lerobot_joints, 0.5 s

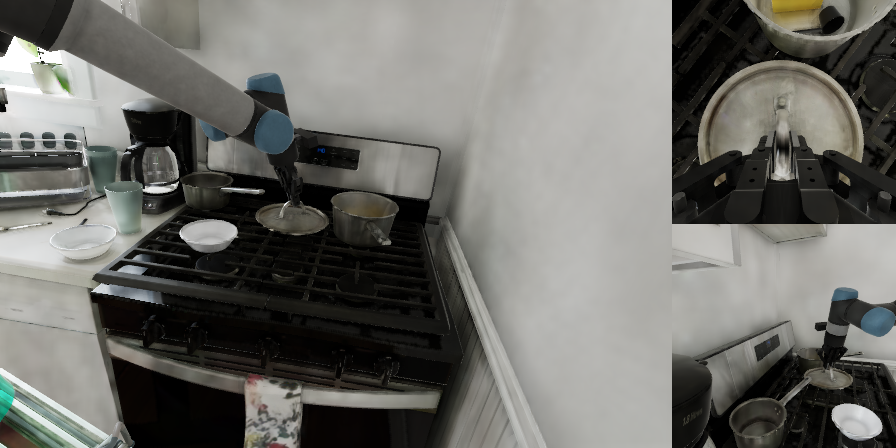R joints -221 -61 89 -135 -94 11, 620 -387 158, 18 -24 -95, -80 -60 1, 12. Camera -242 -554 498, 91 5 -42, 11 -99 11
{"j1.pos": -221.3, "j2.pos": -60.9, "j3.pos": 88.5, "j4.pos": -134.7, "j5.pos": -93.7, "j6.pos": 11.3, "grip.pos": 14}

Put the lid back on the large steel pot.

{"j1.pos": -221.2, "j2.pos": -63.0, "j3.pos": 86.3, "j4.pos": -130.7, "j5.pos": -93.7, "j6.pos": 11.3, "grip.pos": 0}
